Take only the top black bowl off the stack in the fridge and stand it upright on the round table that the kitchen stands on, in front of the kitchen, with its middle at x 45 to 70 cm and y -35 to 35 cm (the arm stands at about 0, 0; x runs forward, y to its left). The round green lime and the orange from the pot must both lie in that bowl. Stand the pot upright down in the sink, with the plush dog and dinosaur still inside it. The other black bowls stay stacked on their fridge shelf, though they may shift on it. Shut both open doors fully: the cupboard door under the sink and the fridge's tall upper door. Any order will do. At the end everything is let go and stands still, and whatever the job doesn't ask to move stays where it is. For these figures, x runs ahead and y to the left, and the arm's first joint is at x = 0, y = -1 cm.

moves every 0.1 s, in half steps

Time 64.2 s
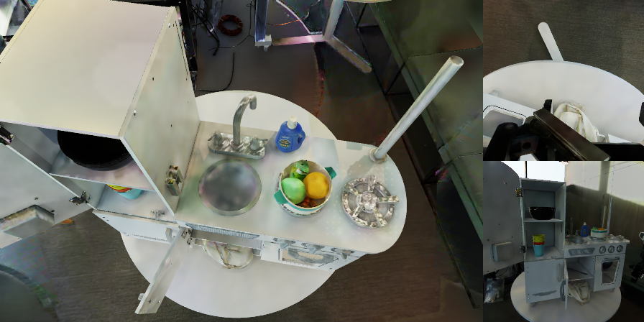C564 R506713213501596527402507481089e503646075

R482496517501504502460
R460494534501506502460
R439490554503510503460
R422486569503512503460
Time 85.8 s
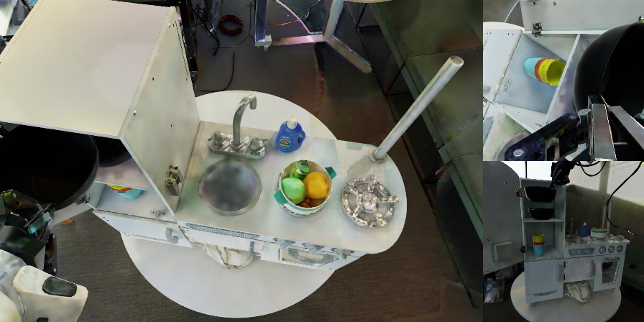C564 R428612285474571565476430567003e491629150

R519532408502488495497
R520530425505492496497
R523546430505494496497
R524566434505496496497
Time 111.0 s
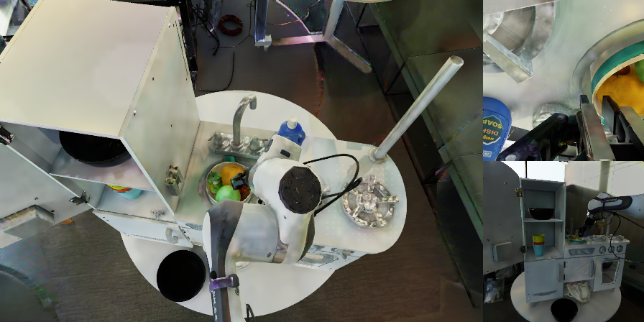C564 R505685333480586547408500461020e512648184

R496530495
R496522500
R499510503
hold
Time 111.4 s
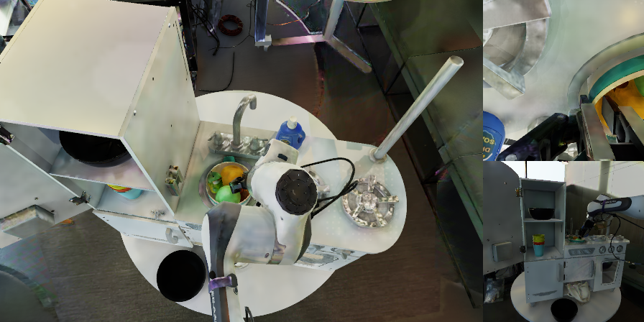C564 R504689332480587546408500461020e512647183

R502496504
R502496504
R500496504
R500496504
R500496504
R499496503
R499498503
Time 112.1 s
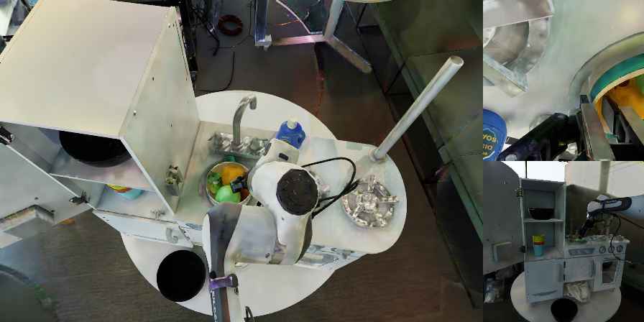C564 R505688333480586546408500461020e512647183

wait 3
R498504501
R498502501
hold
R496480495
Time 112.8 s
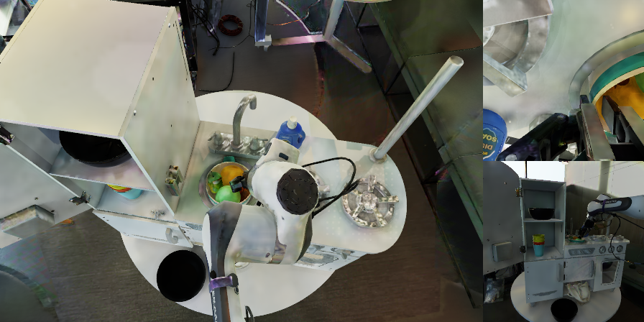C564 R505688333480586546408499462020e512648184

R495458489
R487442482499508498540
R482434475497518497540
R475444470494532496540
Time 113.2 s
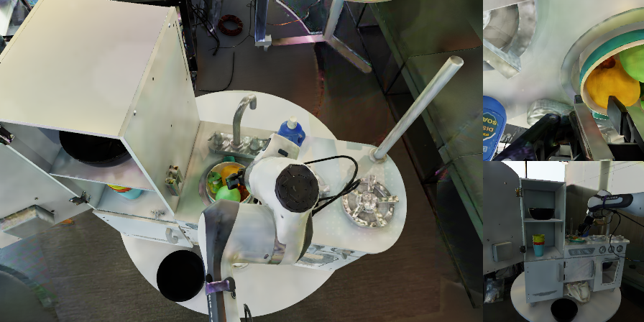C564 R502681332480586547406497466036e511647183

R475454465490542493536
R480468465490548492527
R484476465489552490518
R488480468489552490508
